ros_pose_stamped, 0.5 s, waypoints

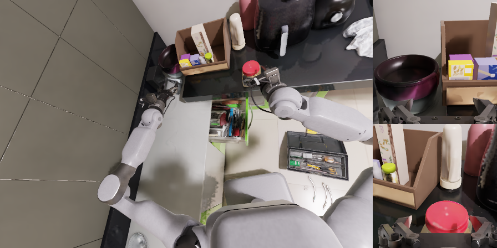R 645 -164 158, 88 11 -46, 13 -99 0, 85. L 780 275 138, 89 -26 -37, -28 -96 0, 87. Camera 149 -43 848, 41 31 -86, -13 -91 -39
right_pose: {position: {x: 0.6449, y: -0.1636, z: 0.1584}, orientation: {x: -0.852, y: -0.055, z: -0.520, w: 0.033}}
right_gripper: {position: 0.0852}
left_pose: {position: {x: 0.7798, y: 0.2752, z: 0.1379}, orientation: {x: 0.821, y: -0.116, z: 0.554, w: 0.079}}
left_gripper: {position: 0.0867}

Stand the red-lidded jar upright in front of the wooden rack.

right_pose: {position: {x: 0.6289, y: -0.1819, z: 0.1457}, orientation: {x: -0.855, y: -0.062, z: -0.515, w: 0.034}}
right_gripper: {position: 0.0876}
left_pose: {position: {x: 0.7779, y: 0.2744, z: 0.1400}, orientation: {x: 0.821, y: -0.115, z: 0.553, w: 0.081}}
left_gripper: {position: 0.0878}
